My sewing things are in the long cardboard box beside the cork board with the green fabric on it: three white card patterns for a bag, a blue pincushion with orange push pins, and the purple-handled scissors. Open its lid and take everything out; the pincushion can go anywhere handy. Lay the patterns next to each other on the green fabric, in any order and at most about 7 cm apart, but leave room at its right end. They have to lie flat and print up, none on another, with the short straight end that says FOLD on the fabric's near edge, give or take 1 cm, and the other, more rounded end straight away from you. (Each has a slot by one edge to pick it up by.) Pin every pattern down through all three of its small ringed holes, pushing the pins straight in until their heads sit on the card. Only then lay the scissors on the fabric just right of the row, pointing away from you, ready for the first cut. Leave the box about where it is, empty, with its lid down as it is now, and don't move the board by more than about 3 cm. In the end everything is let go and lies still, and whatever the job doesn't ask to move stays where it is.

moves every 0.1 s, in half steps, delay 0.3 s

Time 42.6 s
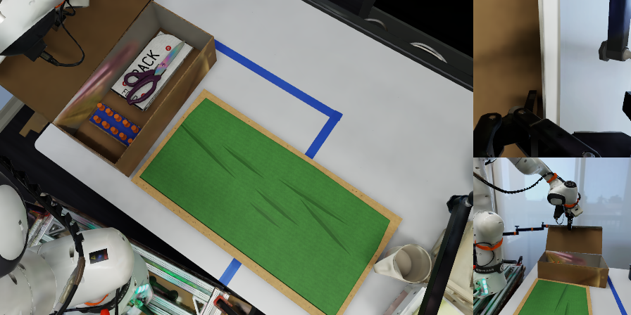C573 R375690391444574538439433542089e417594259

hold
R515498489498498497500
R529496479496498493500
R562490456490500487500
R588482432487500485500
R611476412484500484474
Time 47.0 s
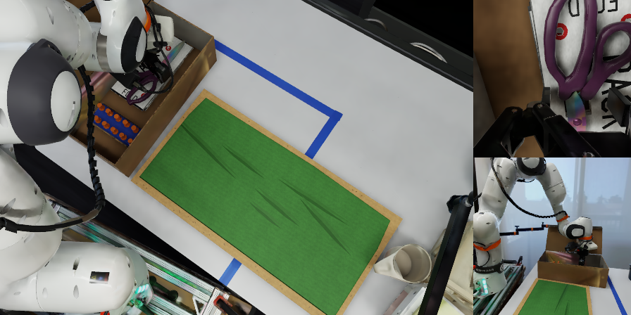C573 R429758383500600500426500568063e419611302

R500522504
R500518504
R500516504
R500516504
R500516504
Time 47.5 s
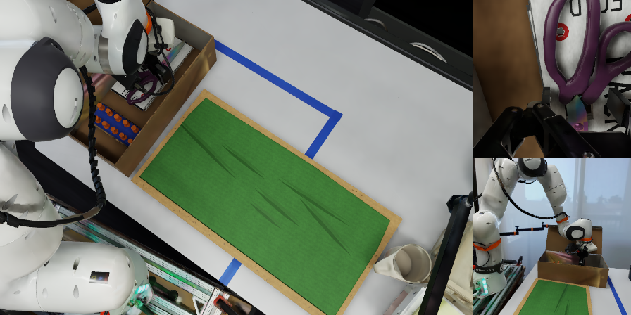C573 R429760383500600500426500568063e419612303

R500516504
R500516504
R500516504
R500516504
R499504503
R500492500
R500492500
R499492498
R499492498500498500460
R499492498500498500460
R499494498500498500460
R499498494498498501460
R498500492498498501460
R498500492498498501460
R498500492498500501460
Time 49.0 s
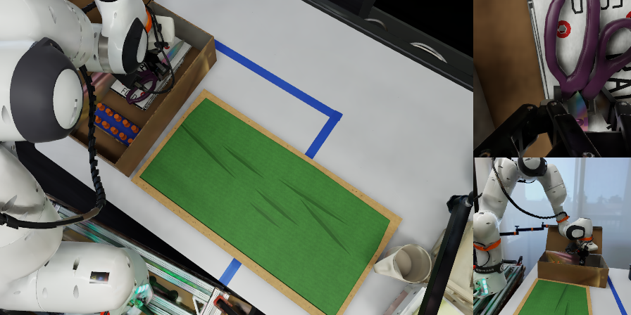C573 R429759384500600501426500567042e419611303

R498500492
R498500492
R498500492
R498500492
R498484480
R498468469
R500434459
R500400456
R509350467
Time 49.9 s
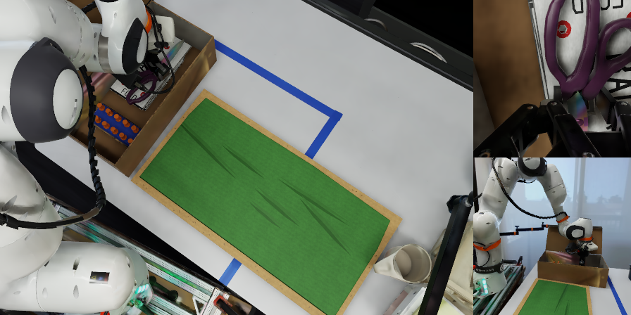C573 R429759384500600500426500567042e419610301

R518316478
R552308494
R583314508
R632368522
R668420533
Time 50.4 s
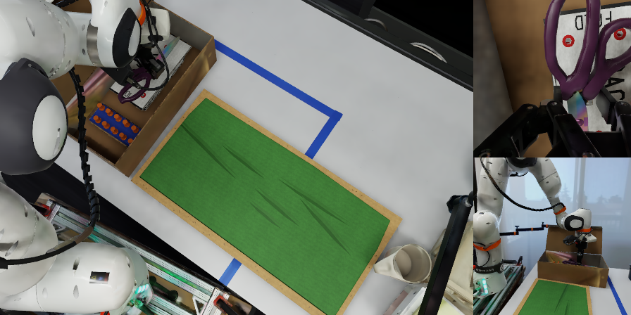C573 R429742379498600499426500567042e419603290

R690464539
R697490543
R693500549
R692500554
R687510562
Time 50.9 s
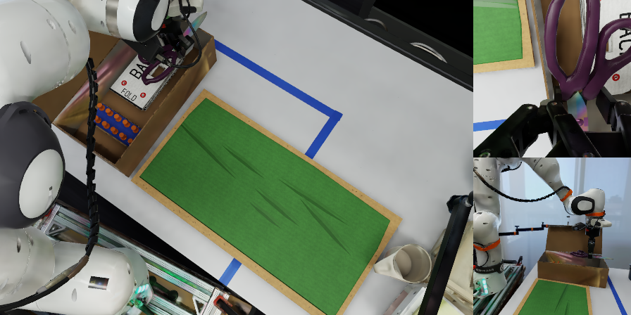C573 R453722381499600501426498567042e423599281

R684520566
R641562558
R600600551
R558632541
R535646538
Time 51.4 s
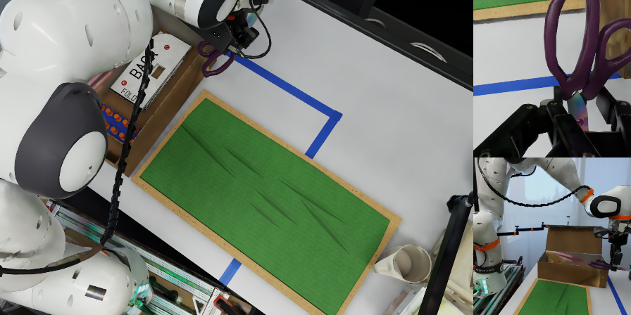C573 R484724385499600501426499567042e431605291

R525636532
R522620527504502495490
R520586523504502495490
R519560521507502496490
R517534522507500496490
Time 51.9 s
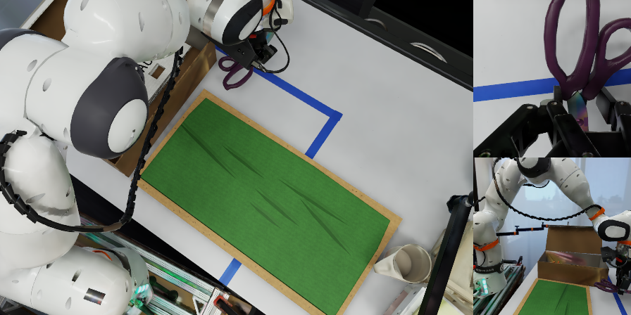C573 R494750388498600498426500567042e439619306

R517518522507500496490
R517510522507500496490
R517508522507500496490
R517502522505500497490
R516500521505500497490
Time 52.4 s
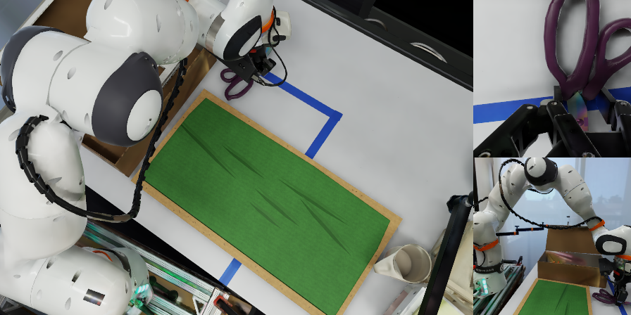C573 R494762387498600497426500567041e441625311

R516498521
R516498521
R516498521505502497490
R516498521505502497490
R514496517
R510496513
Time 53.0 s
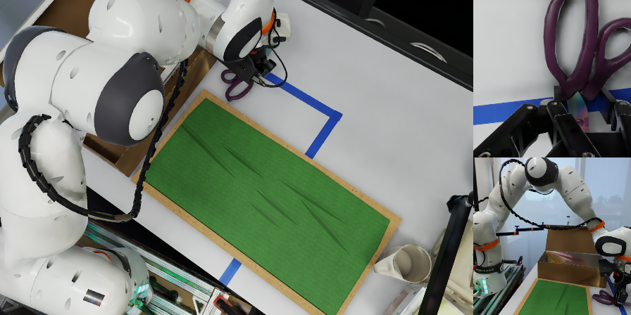C573 R494763387498600498426500567041e442626312

R505498509
R500498504
hold
hold
hold
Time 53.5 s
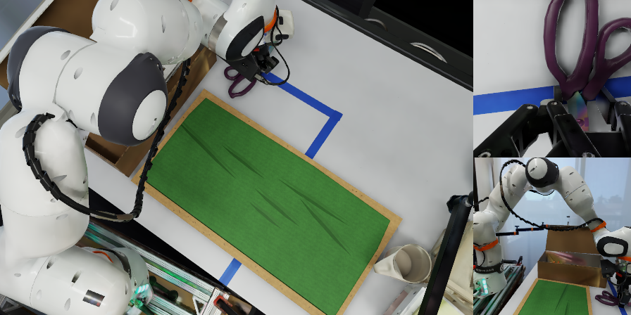C573 R496763390499600500426499567041e442627312

hold
R499502498
R499506498
R499506498499500498521
R499506498499500498521
R500504500500500500521
R500502500500500500514
R500502500500500500505
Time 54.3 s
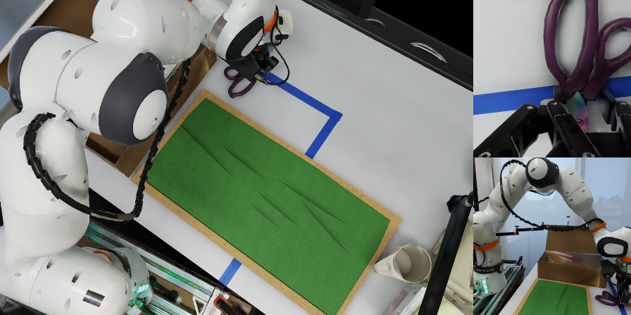C573 R496764390499600500426499567045e442627312

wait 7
R497482495
R495464491
R492432486500500500526
R487400482500500500526
R480358472497500499523
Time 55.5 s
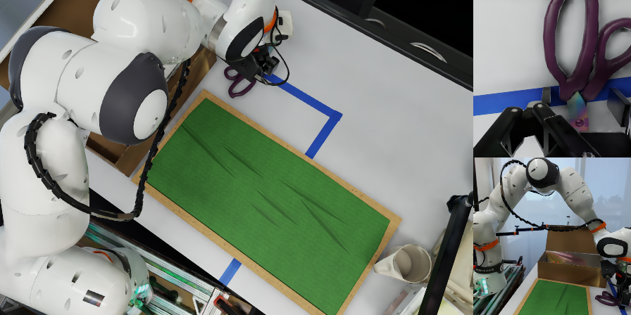C573 R496764390499600500426499567063e442627312

R473328460494500501514
R463312454494500501505
R455310452494500501500
R422352436493470499500
R394398422493442499500
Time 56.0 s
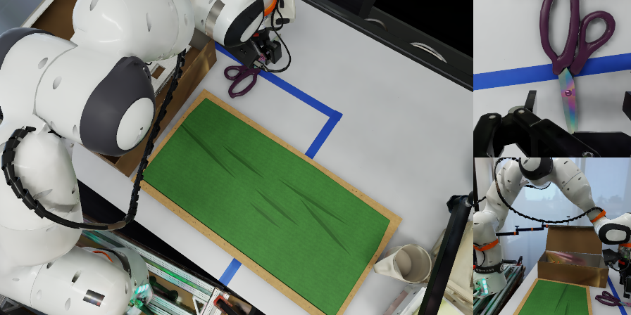C573 R496746392500600503427498568089e439619306

R358448404493418499500
R335478391493406499500
R323492382495400498500
R322492380499398498500
R325490378501398497500
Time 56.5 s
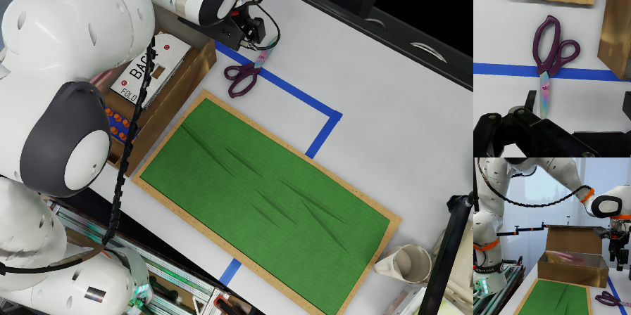C573 R481723386499600502412498547089e431605290

R330488378503396498500
R332486379503396498500
R333486381503396498500
R335486384503396498500
R338488389505396497500
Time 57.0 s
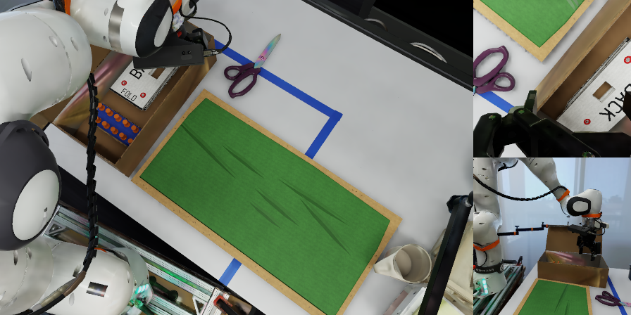C573 R448724371498600499401498486089e422597273

R352506402505402497500
R365524411506410499500
R407560433504438500500
R445592451503462501500
R479594466501482502500
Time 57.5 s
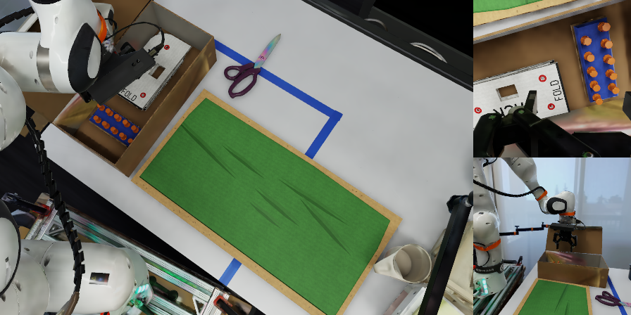C573 R416724354499600498428498431089e416594257

R493588476500490500500
R499564482498492501500
R499544487500494500500
R499524489
R500510491
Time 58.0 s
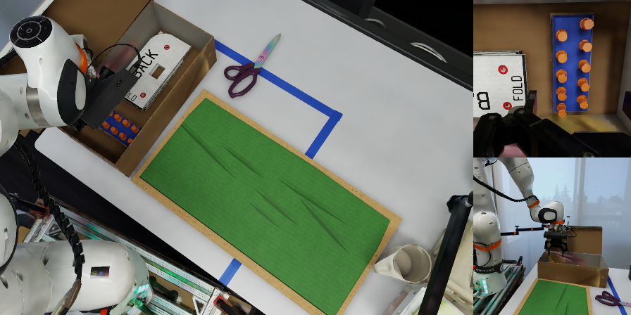C573 R406738347500600500442500418089e415594260

R500502491
R500498491
R500498491
R500498491
R501498493
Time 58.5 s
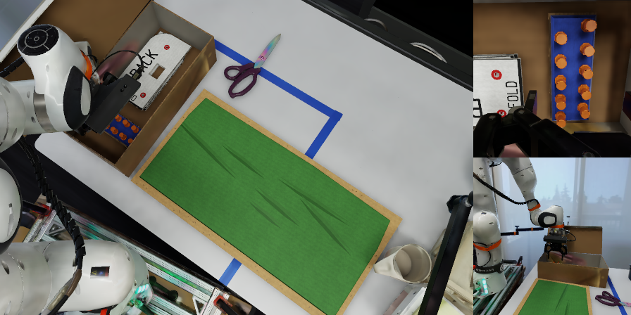C573 R406742347500600499443499418089e414595265

R502496496
R503494498
R504494500
R504496500
hold
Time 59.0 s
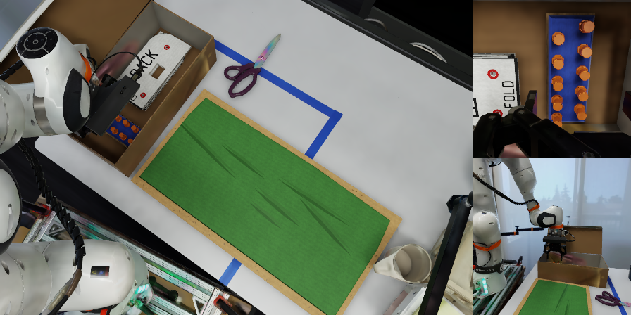C573 R406743346500600499444500417089e414595264

hold
hold
hold
hold
R502514503
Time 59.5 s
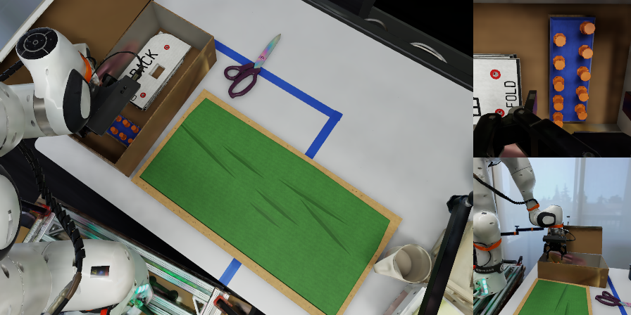C573 R406742346500600500444500417089e414595264

R504528507
R505550509
R503570510
R502584508
R500590504
R500580504
R500568504
R499554507
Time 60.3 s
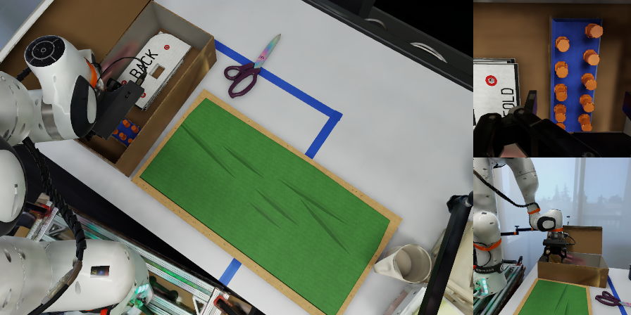C573 R407749346500600501445501417089e414596271

R500546512
R500536512
R500532512
R500524512
R498518513
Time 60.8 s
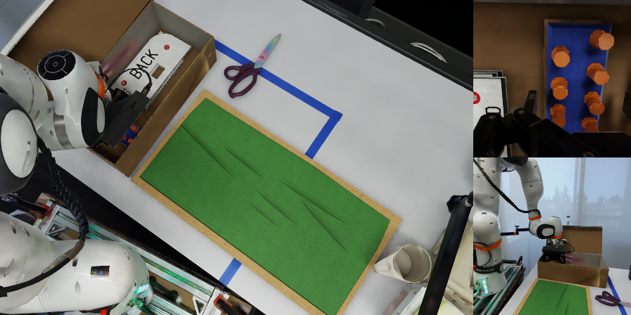C573 R407759344500600500446500416089e414599281

R498514513500504500460
R498512513500504500460
R498512513500504500460
R497512511500504500460
R497512506498502501460
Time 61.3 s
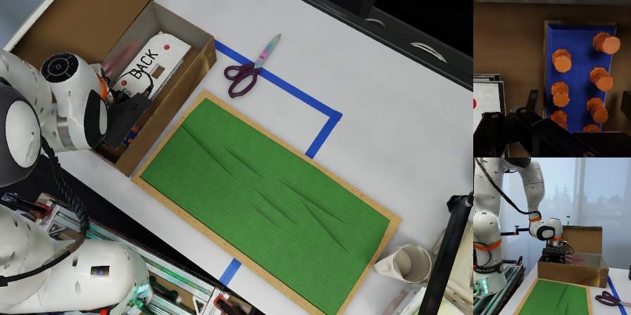C573 R408761344500600500446500416081e414600284

R495512503498502501460
R495512503498502501460
R495512503498502501460
R495512503
R495512503
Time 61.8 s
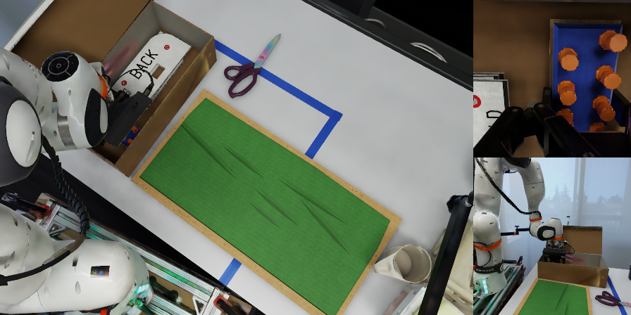C573 R408761345500600500445500416062e414600284

R495512503
R495512503
R499496503
R501480502
R504444502
R506408503
R512358505
R514320504
R522296502
R530284499
R577322502
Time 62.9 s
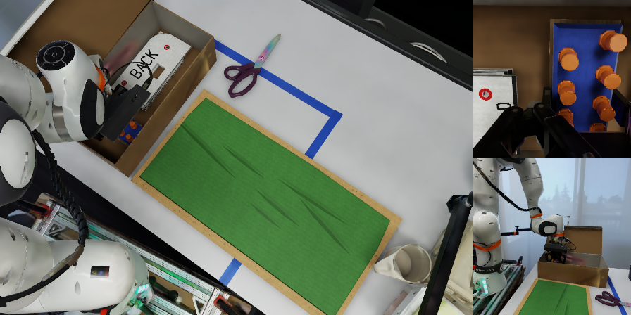C573 R409752346501600498445499417062e414598276

R619362506
R661418508
R682458509499500503490
R689480508
R688488511
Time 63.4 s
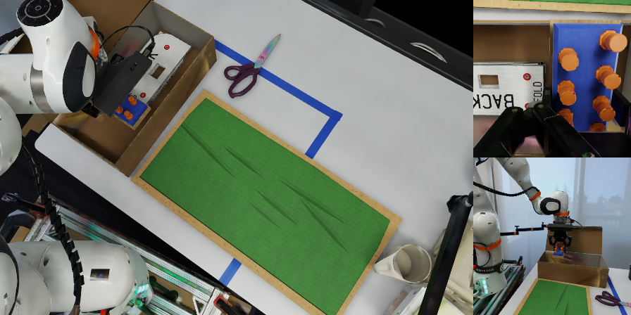C573 R420722349500600501444501417062e417594249

R686494516496498500490
R686496521
R684516524
R683536527496498500490
R677562528
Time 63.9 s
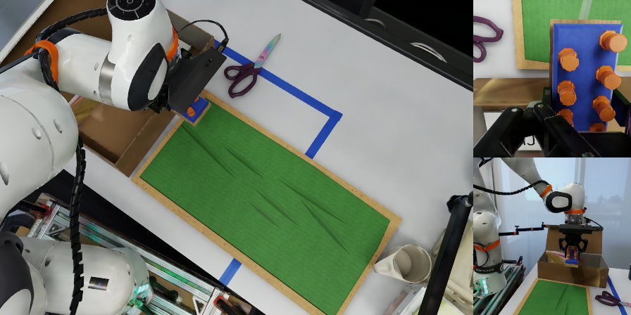C573 R456720349500600502442501418062e421594252

R673580533
R671592534
R672598536500500500490
R665602535
R659606537
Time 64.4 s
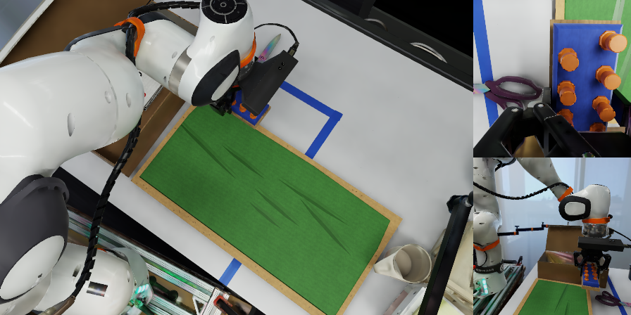C573 R488728350500600500442500419062e429598271

R615610533
R573614532
R531598531505498504490
R507578528505498504490
R499550526506498503490
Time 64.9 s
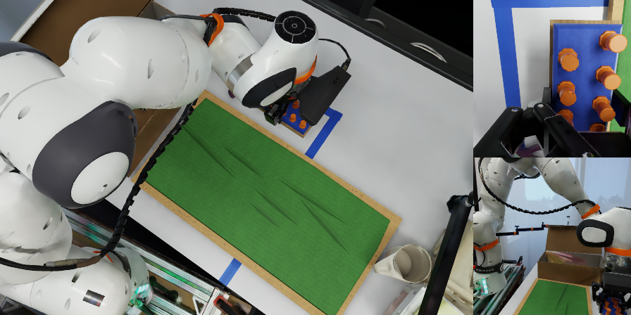C573 R515748350501600497441499419062e440610293

R499528523508498502490e524516502
R500514521509498504490e522508494
R502508515509500504490
R501504513506500503490
R500504512506500503490
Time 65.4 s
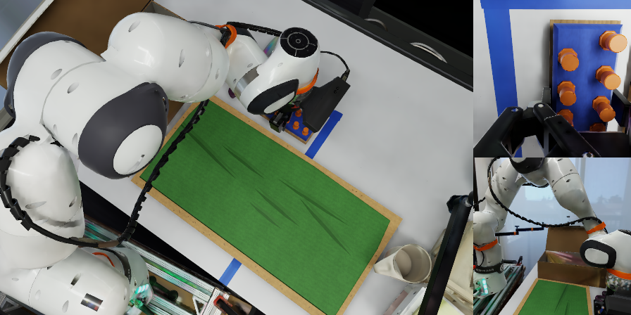C573 R517762352501600496442497419062e446618302

R498504513506498503490
R498504513506498503490
R498504513505498502490
R498504513505500502490
R497504511
R496504509
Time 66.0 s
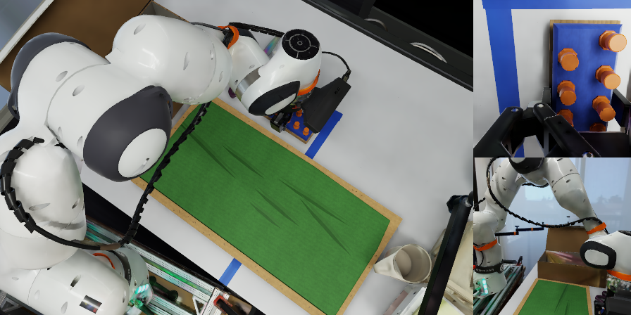C573 R518762352501600497442498419062e447619301

R495504507
R495504507
R496504505
R496504505
R496504505
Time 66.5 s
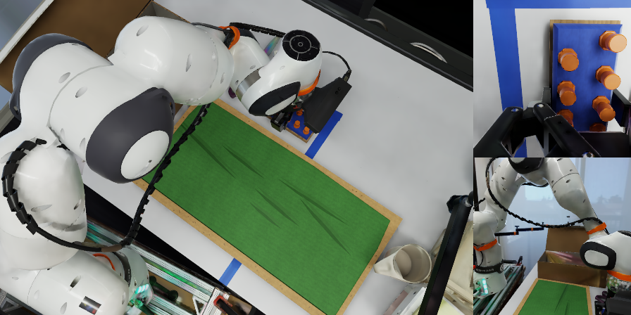C573 R518762353501600499442499419062e448619301

R495502503
R497502502
hold
hold
hold
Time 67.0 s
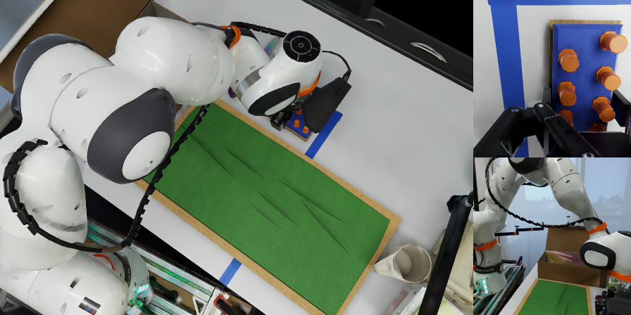C573 R518762354500600500442500419062e448619301

R502504495
R501508490
R501508490498500501521
R501508490498500501521
R501506490498500501521
R504504491500500500513
R508498493
R509492495
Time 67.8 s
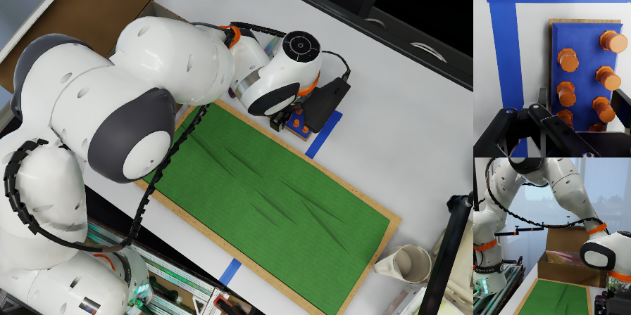C573 R517763353500600500442500419074e448619301

R507492496
R503492498
R502494499
R500494500
R497494499
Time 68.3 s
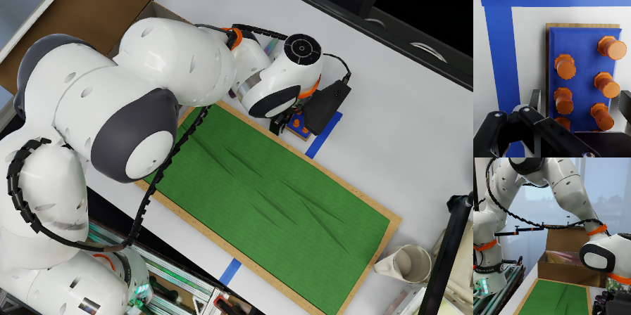C573 R518764352500600500442499419082e449619301

R497494499
R494478494
R491464492
R487440489
R484420484
R466404489495504503460
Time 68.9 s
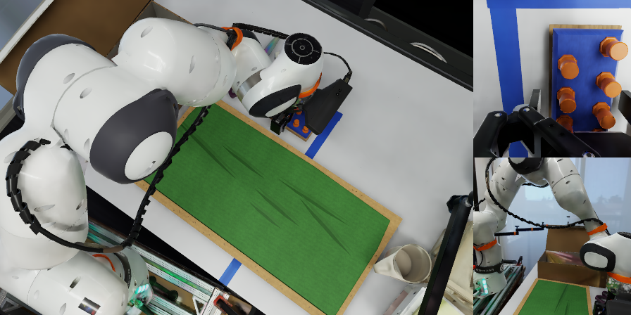C573 R518763353500600501442501419082e448618300

R447396496492510502460
R406394509491532500461
R372396517488550500471
R347402522487566498481
R337404521486576496491
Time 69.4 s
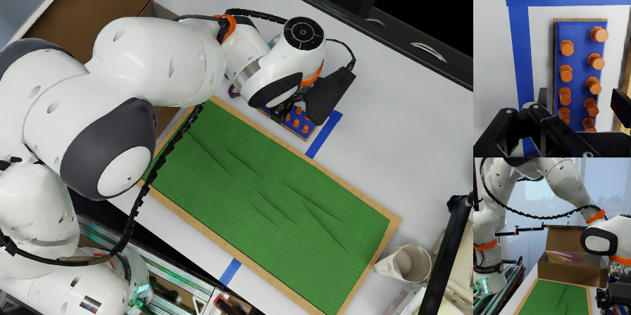C573 R516748355501600502440502420064e443611294

R339410520486582496500
R342412518485584494500
R346430521484588495500
R345448523484592495500
R343472527483596498500
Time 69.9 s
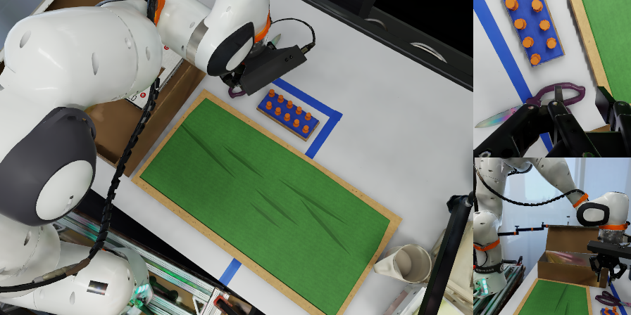C573 R490730364501600496413499451040e430602285

R341488532480598497500
R343500539480598497500
R342504546481598499500
R370534546481584499500
R394564544483570498500
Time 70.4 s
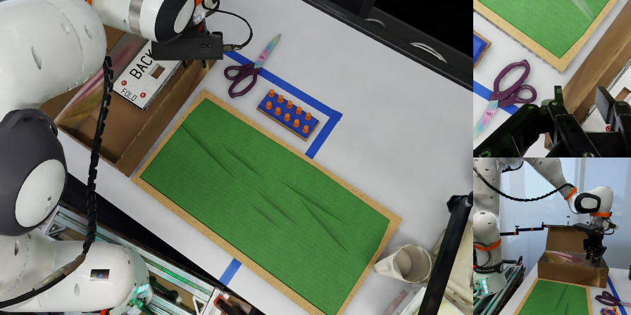C573 R458722371496599490400497506040e423599280

R439604530486546499500
R469632522489528497500
R492644514493516495500
R498644508493510495500e501556591
R499620503495508496500e505548573
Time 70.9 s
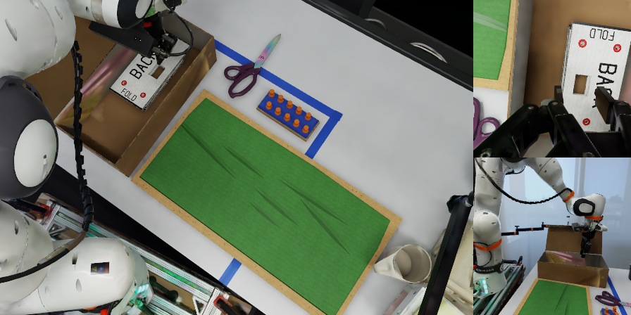C573 R435729378489598486412496547040e419602287

R499596498496506498500
R501566497496506498500
R500544496497506499500
R499526498
R500516500
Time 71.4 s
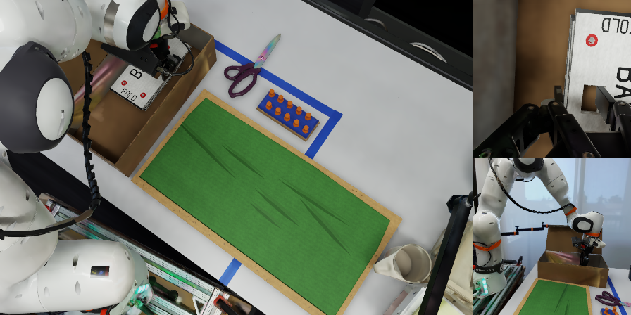C573 R434750378490598484413499550040e418609300

R502514499
R502512499
R501512497
R499512498
R500510500
R500508500
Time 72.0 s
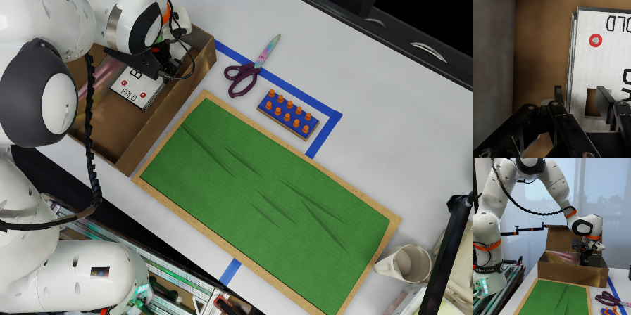C573 R434753378489598484414499551040e418611302

hold
hold
R502496503
R502496503
hold
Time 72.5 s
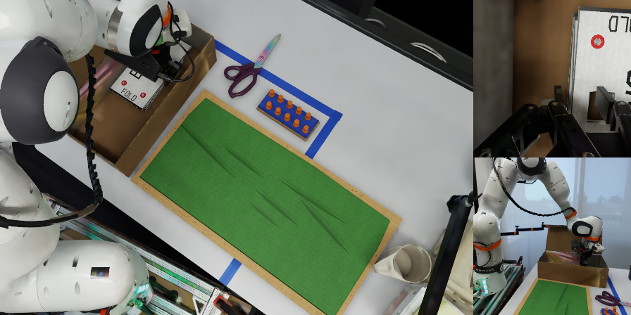C573 R434755378489598483414499552040e418611303

hold
hold
hold
hold
R497506502500504500500
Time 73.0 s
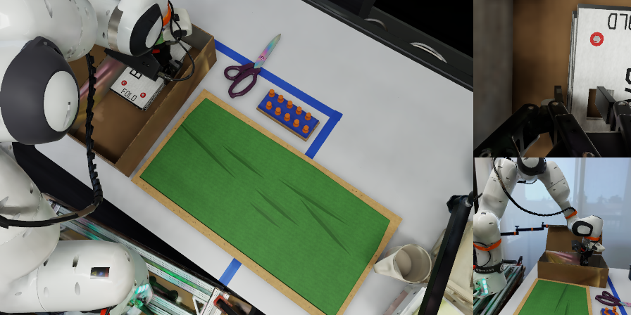C573 R434755378489598484415499552040e418611303

R492512507500508500500
R492518507500508500500
R492520507500506500500
R495522507
R497522506
R498522505
R498520505
R498518505
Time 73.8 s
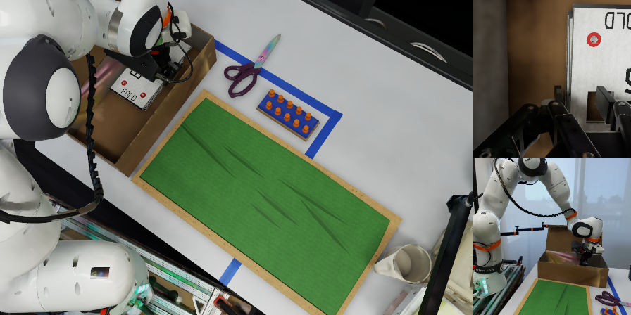C573 R433757378489598483416500555040e418612304

R498516505
R498512505
R500512504
R500512504502500499461
R500512504502500499461
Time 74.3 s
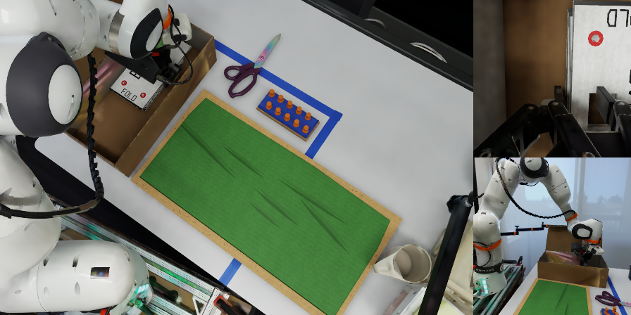C573 R433759378489598483417500555040e418614305

R499514503502500499463
R502514499500502500473
R501514497500500500481
R501514497500500500481
R501514497500500500481
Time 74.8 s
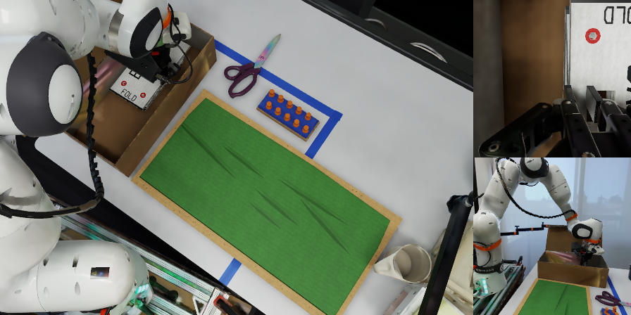C573 R433759379489598484417500555019e418613305

R501514497
R501514497
R501514497
R501514497
R502500487
R502486476
R504454463
R506422453
R507374448
R506334446
R509308442
R511298439
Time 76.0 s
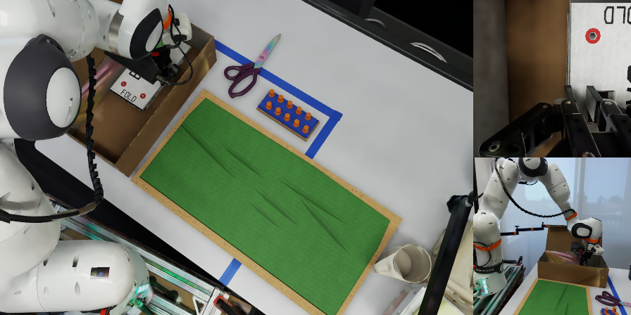C573 R433756378489598484417499556019e418611302

R532336406
R551380375
R567432342497502499490
R575466324
R576482314
